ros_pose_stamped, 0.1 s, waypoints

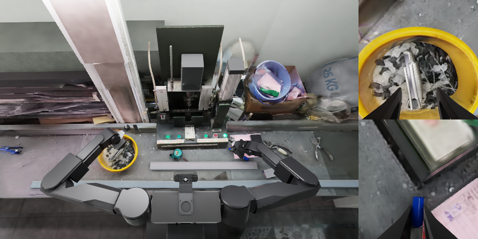R 369 -317 20, 26 42 -87, 86 -51 1, 15. L 367 369 125, 9 -8 -99, -64 -76 0, 43. Camera -89 24 1266, 48 0 -88, -1 -100 0
right_pose: {position: {x: 0.3693, y: -0.3175, z: 0.0196}, orientation: {x: -0.840, y: -0.477, z: -0.226, w: 0.124}}
right_gripper: {position: 0.0147}
left_pose: {position: {x: 0.3671, y: 0.3687, z: 0.1254}, orientation: {x: 0.938, y: -0.343, z: 0.056, w: 0.020}}
left_gripper: {position: 0.0434}

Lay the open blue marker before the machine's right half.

right_pose: {position: {x: 0.3697, y: -0.3144, z: 0.0216}, orientation: {x: -0.840, y: -0.478, z: -0.225, w: 0.126}}
right_gripper: {position: 0.0000}
left_pose: {position: {x: 0.3615, y: 0.3393, z: 0.1302}, orientation: {x: 0.937, y: -0.344, z: 0.058, w: 0.018}}
left_gripper: {position: 0.0454}
